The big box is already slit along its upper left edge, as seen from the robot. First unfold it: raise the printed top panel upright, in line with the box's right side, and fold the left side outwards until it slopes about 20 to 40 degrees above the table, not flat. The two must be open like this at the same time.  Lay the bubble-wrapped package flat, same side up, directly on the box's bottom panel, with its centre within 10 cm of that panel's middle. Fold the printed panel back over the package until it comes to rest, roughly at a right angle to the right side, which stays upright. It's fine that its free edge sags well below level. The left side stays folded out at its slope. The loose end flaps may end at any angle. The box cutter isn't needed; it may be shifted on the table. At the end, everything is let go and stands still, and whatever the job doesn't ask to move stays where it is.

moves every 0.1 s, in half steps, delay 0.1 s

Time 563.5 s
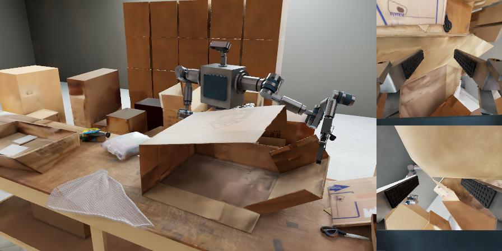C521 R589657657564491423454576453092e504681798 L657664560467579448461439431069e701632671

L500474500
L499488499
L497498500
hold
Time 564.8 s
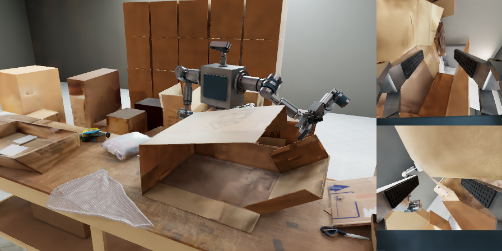C521 R589657657564491423454576453092e504681798 L631627574430536439467407483069e695650682

L466392563456512523500e457556533
L484436539475506514500e474532518
L495476512491502505500e490512507
L500496503
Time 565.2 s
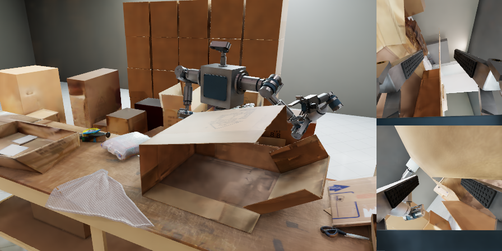C521 R589657657564491423454576453092e504681798 L625609585421509439480403511069e687660688

hold
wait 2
L487502506500500500494
L478502512500500500494
L477502513500500500488
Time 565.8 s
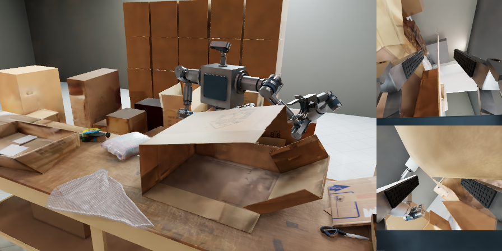C521 R589657657564491423454576453092e504681798 L623608586421508439480403512066e687661689

L480504510500500500488
L482504510500500500488
L484502509500500500495
L487502506
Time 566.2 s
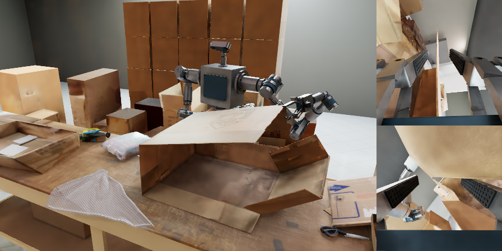C521 R589657657564491423454576453092e504681798 L619608588421508439480403512050e686662690

L490502507500500500488
L488502508500500500494
L488502505500500500488
L490502504500500500488
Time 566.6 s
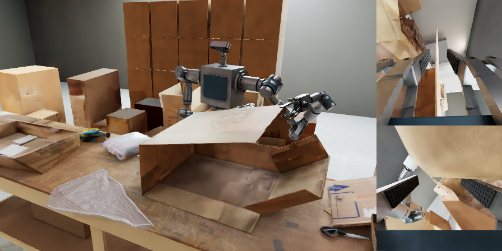C521 R589657657564491423454576453092e504681798 L616609590421508439480403512038e685663692

L491502505500500500489
L491502505
L493500504
L494500503
